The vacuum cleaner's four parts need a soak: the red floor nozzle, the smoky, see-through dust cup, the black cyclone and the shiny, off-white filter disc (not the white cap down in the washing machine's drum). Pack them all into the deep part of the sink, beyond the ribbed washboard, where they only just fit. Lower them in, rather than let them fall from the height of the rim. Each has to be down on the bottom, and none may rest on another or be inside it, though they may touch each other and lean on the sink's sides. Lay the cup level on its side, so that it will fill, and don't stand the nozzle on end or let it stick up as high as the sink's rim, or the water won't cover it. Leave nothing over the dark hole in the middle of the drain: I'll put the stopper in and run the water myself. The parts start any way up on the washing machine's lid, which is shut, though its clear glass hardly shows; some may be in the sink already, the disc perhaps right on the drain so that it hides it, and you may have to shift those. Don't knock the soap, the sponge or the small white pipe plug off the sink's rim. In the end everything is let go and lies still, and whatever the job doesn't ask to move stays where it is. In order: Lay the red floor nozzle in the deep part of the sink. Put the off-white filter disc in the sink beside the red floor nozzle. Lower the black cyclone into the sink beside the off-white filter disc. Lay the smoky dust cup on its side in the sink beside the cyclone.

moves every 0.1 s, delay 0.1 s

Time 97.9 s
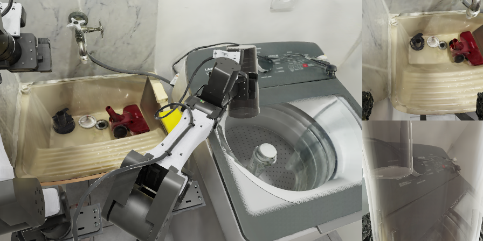C550 R564614391557520579577454456084 L433599359487583555598502520094

R465466504500490491490
R464467503500490492490
R469469502502491493490
R467471502501490494490
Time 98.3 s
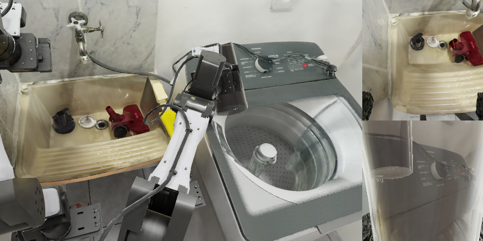C550 R551614392546528584580445475084 L433599359487583555598502520094

R466474501500490494490
R470472502502491495490
R469474502502490495490
R468476501501489495490
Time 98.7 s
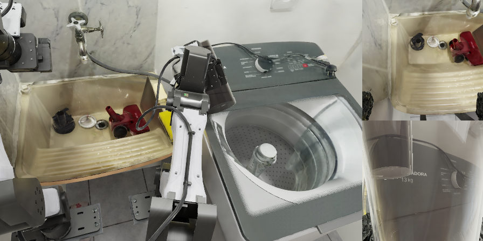C550 R538615392535536587579439493084 L433599359487583555598502520094

R472475502503491497490
R469477502503489497490
R468481503501489497490
R471481504503491498490
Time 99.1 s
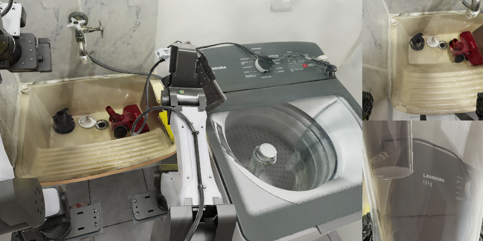C550 R528617391524543587575435511084 L433599359487583555598502520094

R470484505501490499490
R468487506500490499490
R472487507501491500490
R469491507500490500490
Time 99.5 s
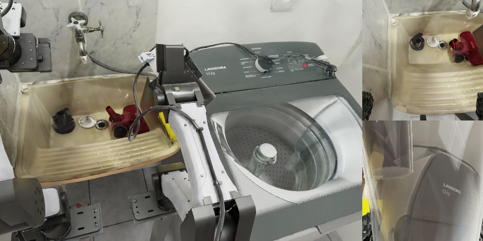C550 R517619389513550585569433529084 L433599359487583555598502520094

R467494506499490500490
R468491507500491501490
R466493508500491502490
R466497508499491502490
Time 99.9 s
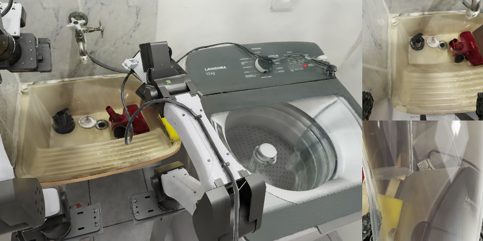C550 R507624387504560580560434546084 L433599359487583555598502520094

R466497508499491503490
R464499507499491503490
R461501507498490504490
R458503507498490505490
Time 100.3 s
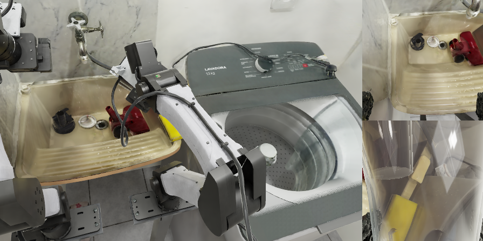C550 R499631386499568573550437559084 L433599359487583555598502520094

R457506506497490505490
R455508505496490505490
R453510505496490506490
R452512505495490506490
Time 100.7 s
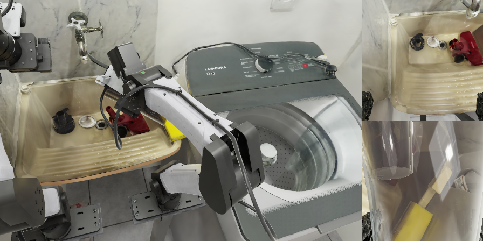C550 R489639384493576565538442572084 L433599359487583555598502520094

R452514505496490507490
R450513505496490507490
R458503509500493509490
R455504511500493509490
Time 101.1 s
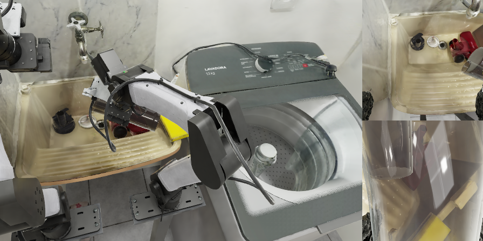C550 R481649380491584553525451583084 L433599359487583555598502520094

R452505513500493509490
R445512512498491507490
R453507512500492508490
R452507514500492508490
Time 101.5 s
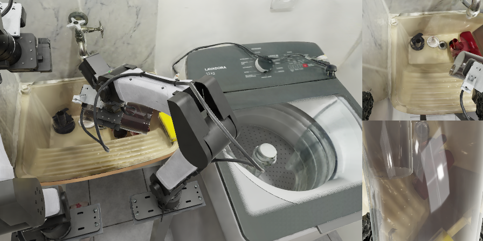C550 R473656380491589545517457589084 L433599359487583555598502520094

R450508516499492508490
R444515518498490506490
R452511515499492507490
R453513516499492507490
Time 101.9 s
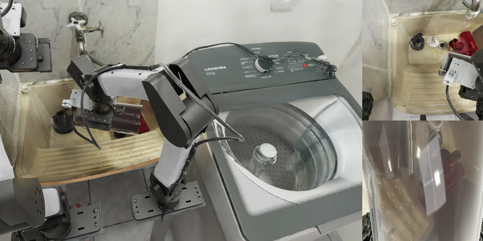C550 R465663381490592537508463593084 L433599359487583555598502520094

R452515518499492506490
R447521521498491505490
R454516517499493506490
R457518516498493506490
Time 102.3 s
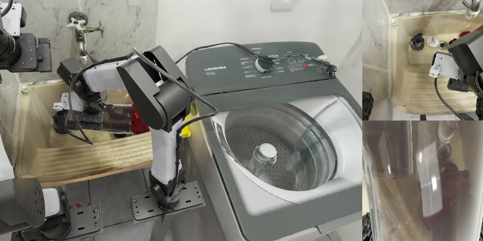C550 R456670384491595531499469595084 L433599359487583555598502520094

R457521517498493506490
R454527519497493505490
R461524515498494505490
R466521513499495505490
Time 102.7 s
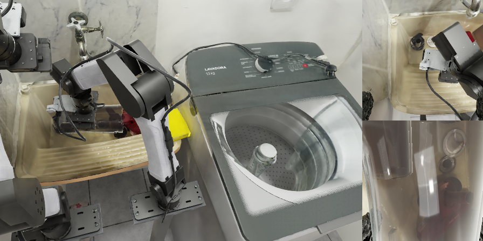C550 R449678387492596526492474596084 L433599359487583555598502520094

R468517513499497506490
R468517513500498506490
R471517512500498506490
R475515509500499506490
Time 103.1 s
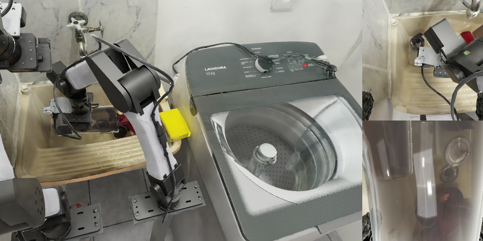C550 R445683390493597523488476596084 L433599359487583555598502520094

R476513509500499506490
R476511509500499506490
R476511509500499506490
R478512508500499506490
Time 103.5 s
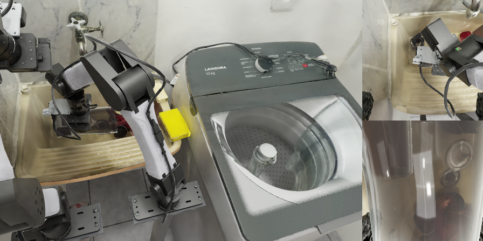C550 R443687391494597522487478597084 L433599359487583555598502520094

R479512507500500506490
R481510506500500506490
R481508506500500506490
R481505506501500507490
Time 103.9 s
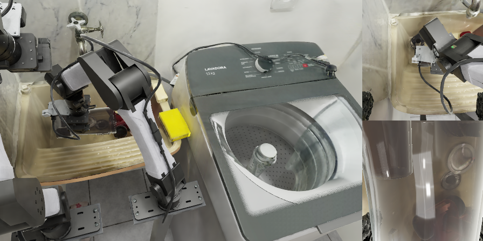C550 R442689392494598521486479597084 L433599359487583555598502520094

R482505506501501507490
R483505505501501506490
R483505505500501506490
R485505504500501506490
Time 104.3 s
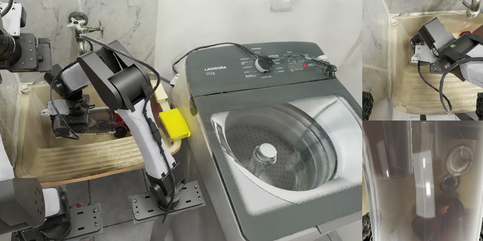C550 R441689392493598521485479597084 L433599359487583555598502520094

R488502503501501505490
R493500502501501503490
R496500500
hold
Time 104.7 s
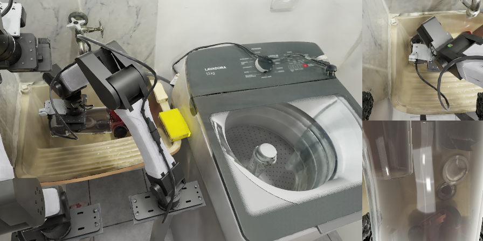C550 R437690394488597521486477596084 L433599359487583555598502520094

hold
hold
hold
hold
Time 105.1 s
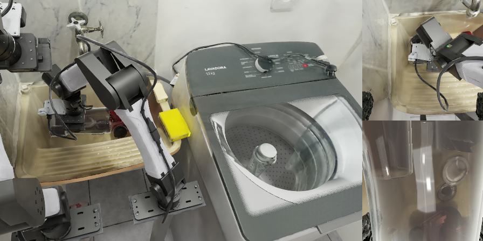C550 R437690393488597521487477596084 L433599359487583555598502520094

hold
R496514503498497499490
R490527506496494498490
R489531506496493498490
R490534507496492497490
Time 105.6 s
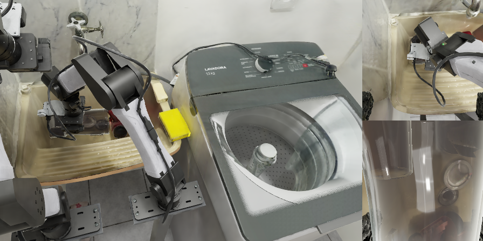C550 R435695394489598519486479597084 L433599359487583555598502520094

R492533508496492498490
R490533510497493498490
R496523506497494499490
R499520505498495499490
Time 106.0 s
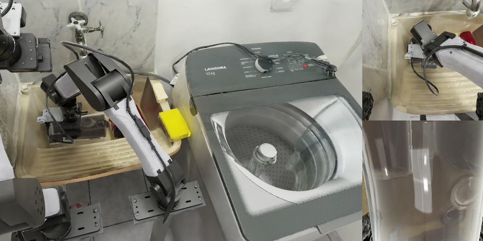C550 R431707396490598515481484597084 L433599359487583555598502520094

R501516506499496499490
R499517509500497500490
R501517508
R504513507
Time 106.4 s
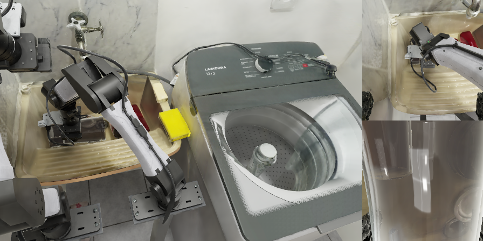C550 R430713397491599514479485597084 L433599359487583555598502520094

R504510507
R504507508
R503508508
R505509508
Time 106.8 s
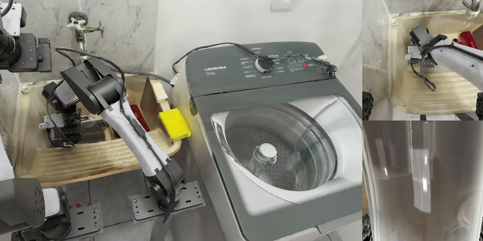C550 R429716397491599514479485596084 L433599359487583555598502520094

R505510507
R506509507
R506505506
R506504505
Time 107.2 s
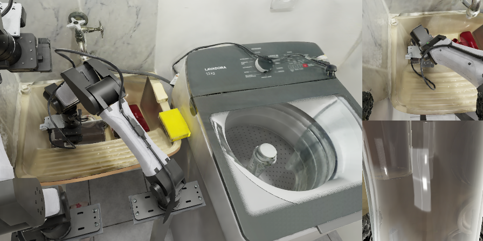C550 R429718398491599514479484596084 L433599359487583555598502520094

R506504504
R506504504
R506504504
R506504504
R506504503
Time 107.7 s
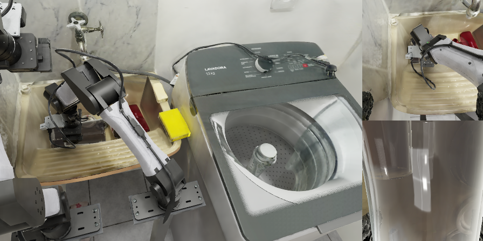C550 R429718399490599514478484596084 L433599359487583555598502520094

R506504502
R505504500
R505504500
R505503499
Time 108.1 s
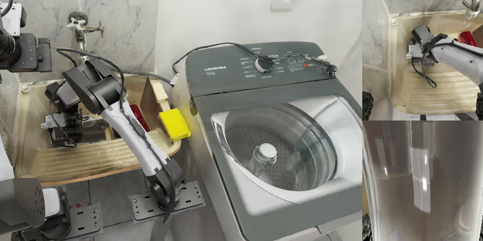C550 R429718400489598514477484596084 L433599359487583555598502520094

R505503499
R505503499
R504503499
R504503499
R504503499
R504503499
R504503499
R504503499
R504503499
R504503499499501498514
R504503499499501498511
R503503499499501499510
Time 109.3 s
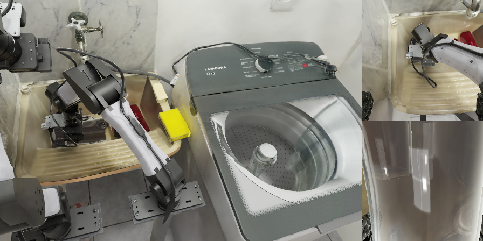C550 R430719400490599513477485596088 L433599359487583555598502520094

R497496500
R490487500
R489487500502499502500
R490487501502499502500
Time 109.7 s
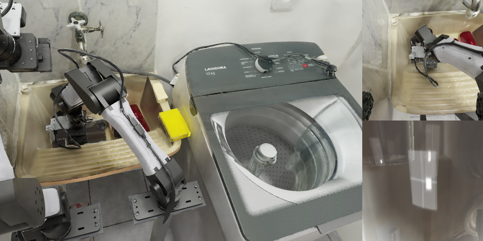C550 R433722400492599512478487597093 L433599359487583555598502520094

R491487501
R492476499
R495464497
R499448496502502502500
R506439493501505501500
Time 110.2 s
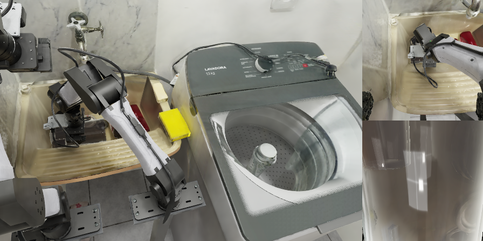C550 R431717400490599514478484596093 L433599359487583555598502520094

R515436488503511503500
R523437481505516505500
R533443474506519507500
R533447475509521510500
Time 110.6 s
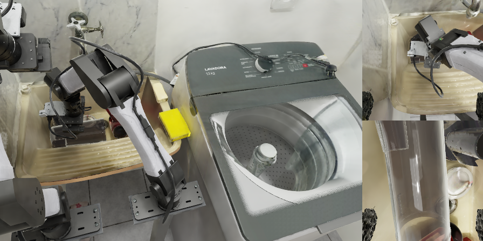C550 R435696396487597519487480597093 L433599359487583555598502520094

R534454479510522513500
R532458483510523516500
R530464488509522517500
R528469491508521516500
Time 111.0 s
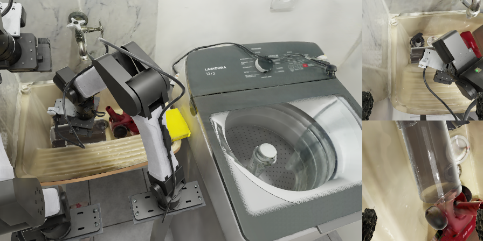C550 R449682386483595528507473596093 L433599359487583555598502520094

R521477497506518514500
R524478500503519514500
R529477503501521514500
R536472507499523514500
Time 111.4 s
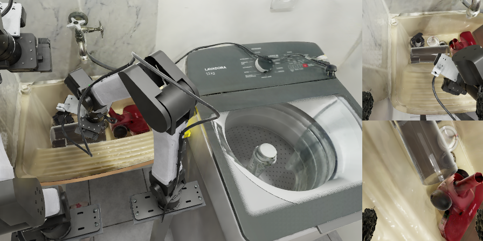C550 R457674382478591535526471592093 L433599359487583555598502520094

R536469509496524514500
R536470508492523513500
R538474505489523512500
R537474503488522513500
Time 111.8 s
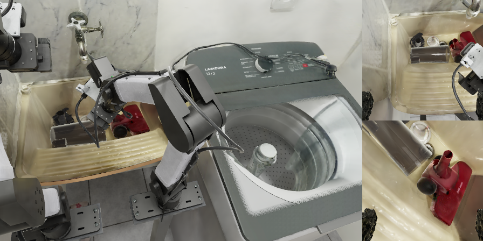C550 R469663386476588542551475582093 L433599359487583555598502520094

R534470504490522514500
R532467503491522515500
R532468501492521516500
R535469502493521515500
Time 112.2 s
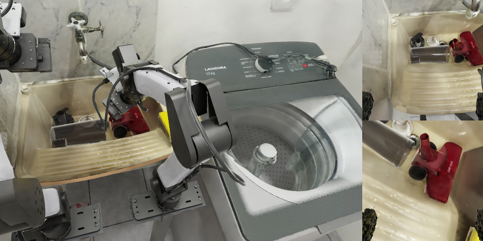C550 R482654389476588541572487569093 L433599359487583555598502520094

R537469504494521513500
R522478502496514510500
R508487499497507507500
R498495496497501505500
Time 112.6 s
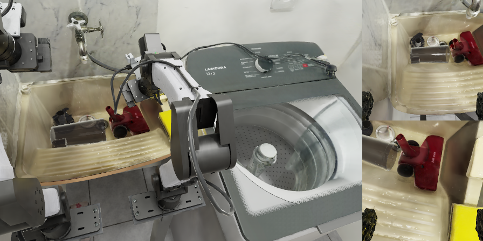C550 R493646391477587544585496553093 L433599359487583555598502520094

R496496498498500505500
R496494500500500504500
R496494502500500504500
R497494502501501503500
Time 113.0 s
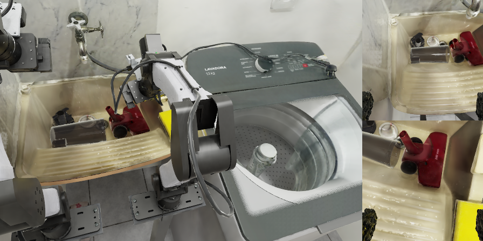C550 R493647390476588541585499553093 L433599359487583555598502520094

R498495502
R500497502
R500498502
R501498502
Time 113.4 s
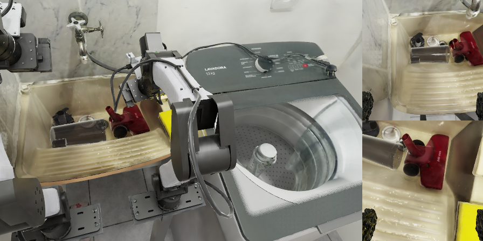C550 R492646390474587542585501552093 L433599359487583555598502520094

hold
hold
hold
hold
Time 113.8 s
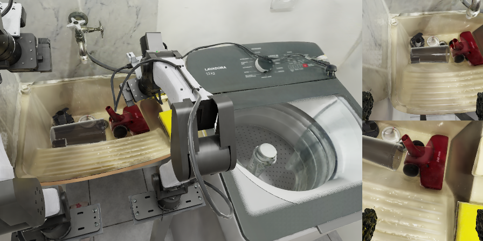C550 R492645390474587542585501552093 L433599359487583555598502520094

hold
hold
hold
hold
